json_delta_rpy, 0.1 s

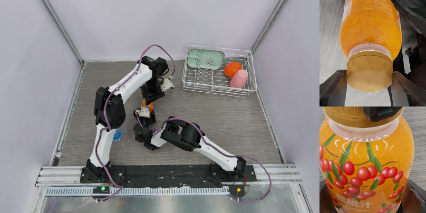R 345 102 22, 99 -14 0, -14 -99 1, 57. L 354 95 112, 2 0 -100, -92 -38 -2, 39. Camera -115 16 852, 50 2 -87, -1 -100 -2

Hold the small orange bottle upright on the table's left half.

{"right": {"grip": 0.49}, "left": {"position": {"x": 0.1, "y": -0.4, "z": -0.1}, "rotation": {"roll": -0.1, "pitch": -0.2, "yaw": -4.2}, "grip": 0.33}}
